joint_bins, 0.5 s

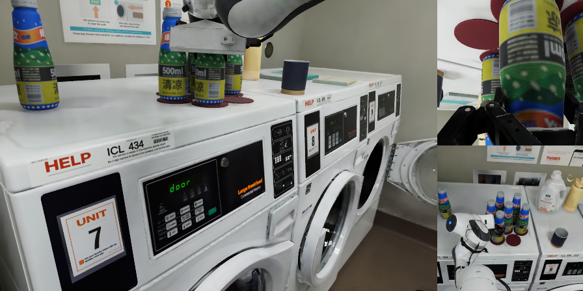R joints 41 2 -39 -106 -56 129 83, 689 -101 114, 49 -63 -60, 79 61 0, 61. Camera 202 432 145, 61 -72 -33, -75 -66 5

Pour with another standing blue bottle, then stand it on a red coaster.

128 128 128 128 128 128 129 255
